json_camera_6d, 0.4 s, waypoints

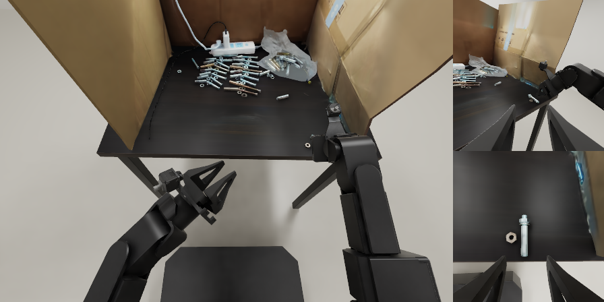R 278 -16 581, 12 -9 99, 99 -8 -13, 45. L -2 41 409, 73 -64 24, 64 51 -57, 35. Base. Camera 555, 0 -50 -87
{"right": {"position": [0.278, -0.016, 0.581], "rotation": [-0.089, -0.993, -0.080, 0.988, -0.078, -0.130], "gripper": 0.045}, "left": {"position": [-0.002, 0.041, 0.409], "rotation": [-0.245, -0.569, -0.785, 0.640, 0.513, -0.572], "gripper": 0.035}, "base": [0.000, 0.000, 0.000]}

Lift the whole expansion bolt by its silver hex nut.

{"right": {"position": [0.278, -0.016, 0.581], "rotation": [-0.089, -0.993, -0.081, 0.988, -0.077, -0.130], "gripper": 0.046}, "left": {"position": [-0.003, 0.041, 0.409], "rotation": [-0.243, -0.569, -0.785, 0.641, 0.514, -0.571], "gripper": 0.035}, "base": [0.018, 0.007, -0.001]}
